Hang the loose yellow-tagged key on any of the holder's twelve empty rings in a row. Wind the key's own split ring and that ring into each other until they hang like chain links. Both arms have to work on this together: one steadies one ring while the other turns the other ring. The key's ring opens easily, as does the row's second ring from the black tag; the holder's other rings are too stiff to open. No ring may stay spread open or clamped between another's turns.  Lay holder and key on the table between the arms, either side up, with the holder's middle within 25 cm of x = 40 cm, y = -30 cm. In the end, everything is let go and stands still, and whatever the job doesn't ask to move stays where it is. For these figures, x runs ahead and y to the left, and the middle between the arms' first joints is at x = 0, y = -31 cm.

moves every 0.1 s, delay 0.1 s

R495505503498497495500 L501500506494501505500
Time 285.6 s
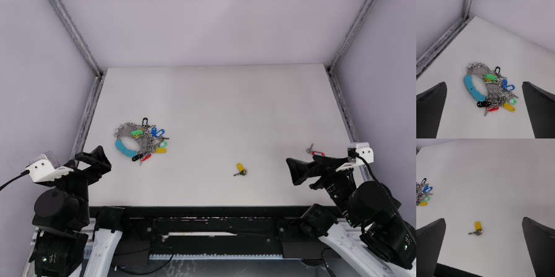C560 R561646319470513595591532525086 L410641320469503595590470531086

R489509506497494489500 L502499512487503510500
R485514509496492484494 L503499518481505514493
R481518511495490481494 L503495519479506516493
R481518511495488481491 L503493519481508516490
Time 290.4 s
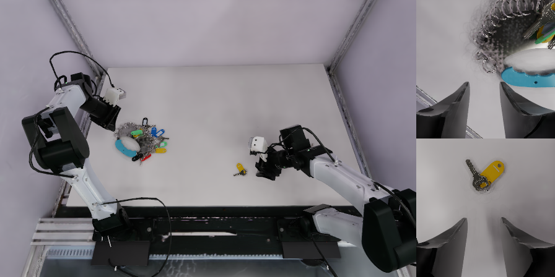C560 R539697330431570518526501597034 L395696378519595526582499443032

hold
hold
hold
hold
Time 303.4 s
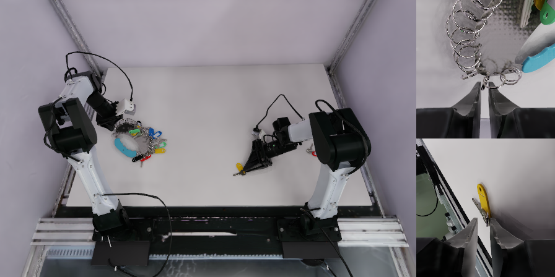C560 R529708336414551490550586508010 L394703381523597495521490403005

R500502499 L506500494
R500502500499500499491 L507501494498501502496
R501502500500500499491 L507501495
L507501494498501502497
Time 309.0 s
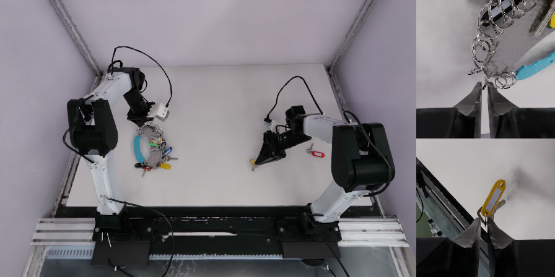C560 R540697338426567499567573516004 L428699382516598487481490402004

R506476515510505496498 L531499502501514501497
R504478514508505498498 L523499502501511501497
R505477515509506497498 L529499502501514501497
R506478515509506496498 L532498501501515501497
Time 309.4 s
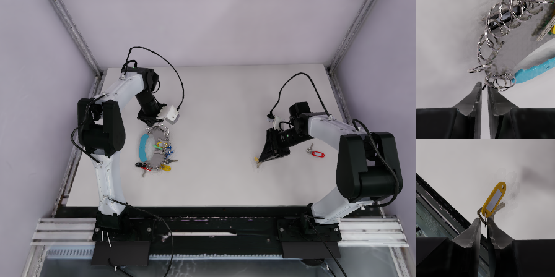C560 R543694340432573506572566521004 L438699381514598485469490405004

R504480513507506497498 L524498502502512501497
R504479513509506497498 L529498502502514501497
R505479514510506496498 L532497503502516501497
R503481512508506498498 L524497505503513501497
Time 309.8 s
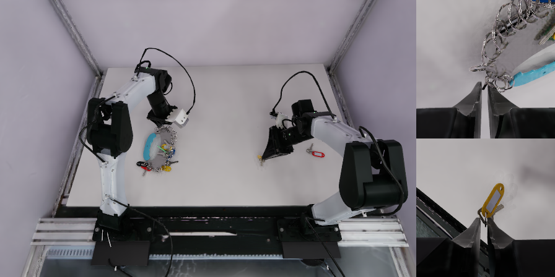C560 R546693341438578513578558523004 L448700380512598482458489410004

R503481512509506497498 L529497504503516501497
R503482512510506496498 L532497502503518501497
R501484511508505498498 L524497504503515501497
R503484511510505497498 L529498501503517501497
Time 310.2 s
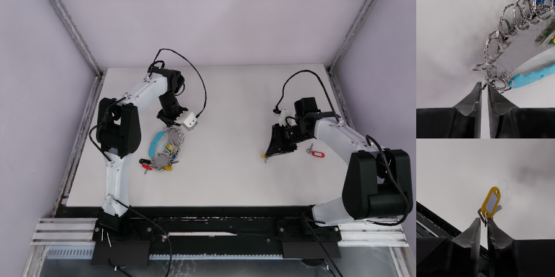C560 R549690343445581520583550524004 L458700380510598481446490417004

R503485511511505496498 L531497499503518501497
R501486510509505498498 L523497502503514501497
R501484511511505497498 L528497500504516501497
R502484513511505496498 L531498497503517501497
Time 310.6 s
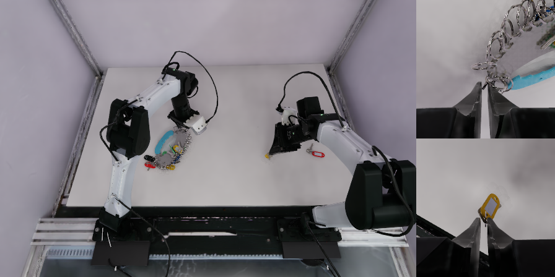C560 R552689344453584528588541525004 L468700379508598480434490426004

R500486511510504498498 L522497499503514501497
R501485512511505497498 L527498497503515501497
R503485512512505496498 L528499495503515501497
R500486511510504498498 L521498498503512501497
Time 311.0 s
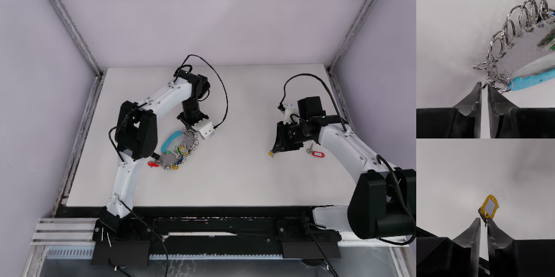C560 R555688346462585535592531526004 L479700376505598479424491436004

R502485513512505497498 L523499497503512501497
R502485514512505497498 L521499497502511501497
R501486512511504498498 L515499499502509501497
R501485514512504498498 L513503499501508501497
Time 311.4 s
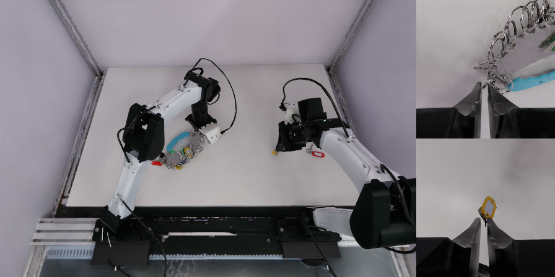C560 R557687347469586541594522526004 L486701374504598479418491443004

R502486514513504498498 L509506499500506502497
R501487513512504498498 L508507501500505501497
R501486513513504498498 L507509501501504501497
R500485515513503498498 L506510501501504500497
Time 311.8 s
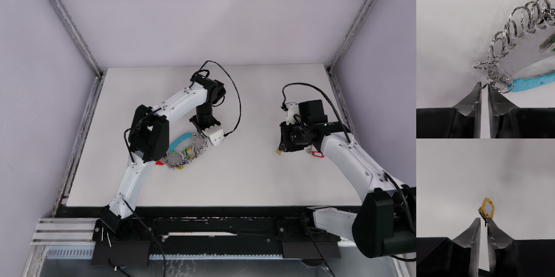C560 R560686347476585547596514524004 L488703373501598478417489446004

R500486515513503497498 L506510502501504499497
R498486514511502499498 L505510502501503499497
R499486514512503498498 L504511503501503499497
R501486514513503498498 L504513502501503499497
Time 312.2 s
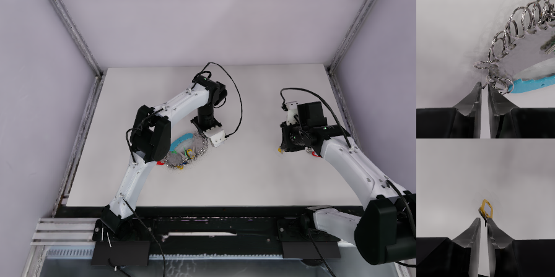C560 R562685348482583552597506523004 L489704373500597478416488447004

R501487514514503498498 L504514502501503499497
R498487514512502500498 L504513502501503499497
R496486514510501502498 L504511502
R493486513509500503498 L503510502
